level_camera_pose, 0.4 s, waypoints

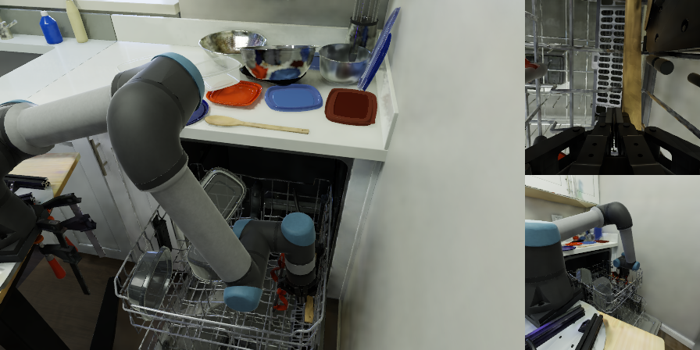R 106 873 500, 9 99 -4, 99 -10 -13, 1. Camera 521, 0 65 76, 100 1 0
R526718375509599496599490487001

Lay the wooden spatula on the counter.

R527718375511599496599488487040
